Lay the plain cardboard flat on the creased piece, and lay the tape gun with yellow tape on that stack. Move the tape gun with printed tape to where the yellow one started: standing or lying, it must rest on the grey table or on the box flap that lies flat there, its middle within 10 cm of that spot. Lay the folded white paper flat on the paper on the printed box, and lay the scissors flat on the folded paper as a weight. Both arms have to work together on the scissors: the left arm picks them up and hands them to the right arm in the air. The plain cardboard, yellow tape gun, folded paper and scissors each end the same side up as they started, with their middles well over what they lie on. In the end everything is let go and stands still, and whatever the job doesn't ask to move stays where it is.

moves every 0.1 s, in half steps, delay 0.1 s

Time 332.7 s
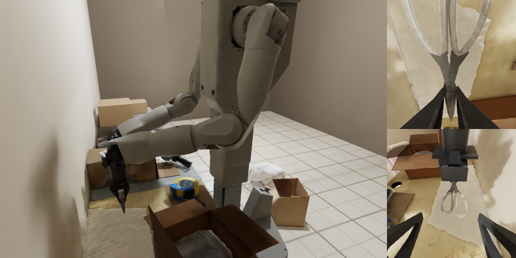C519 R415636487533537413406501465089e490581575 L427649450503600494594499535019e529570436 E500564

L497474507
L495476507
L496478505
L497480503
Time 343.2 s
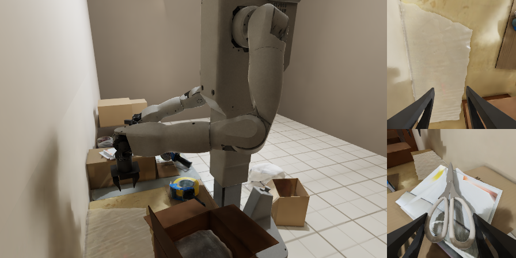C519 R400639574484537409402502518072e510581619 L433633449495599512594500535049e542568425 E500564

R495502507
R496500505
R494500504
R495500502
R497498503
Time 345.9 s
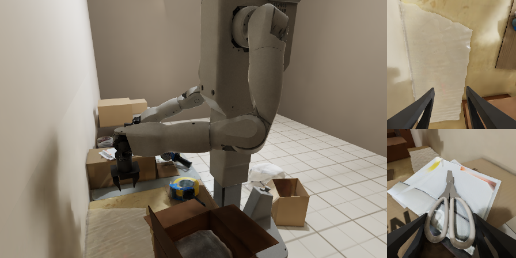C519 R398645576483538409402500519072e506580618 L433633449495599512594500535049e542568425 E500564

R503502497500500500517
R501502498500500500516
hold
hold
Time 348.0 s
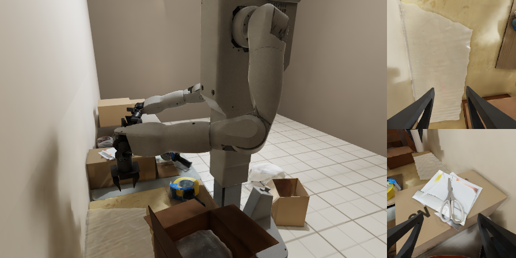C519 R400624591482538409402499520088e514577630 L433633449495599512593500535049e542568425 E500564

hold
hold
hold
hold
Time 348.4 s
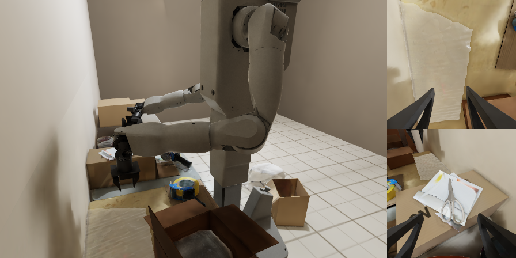C519 R400624591482538409402500520088e515577630 L433633449495599512593500535049e542568425 E500564

hold
hold
hold
hold
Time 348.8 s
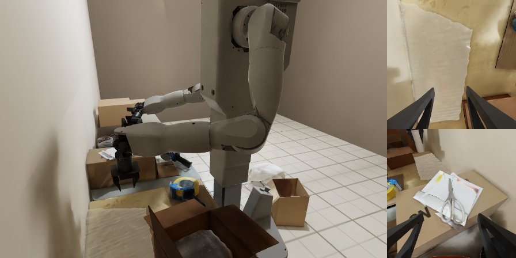C519 R400624591482538409402500519088e515577630 L433633449495599512593500535049e542568425 E500564

hold
hold
hold
hold
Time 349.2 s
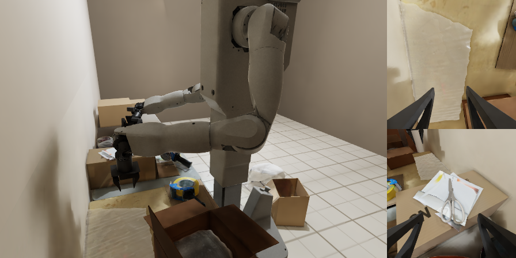C519 R400624591482538409402500519088e515577630 L433633449495599512593500535049e542568425 E500564

done
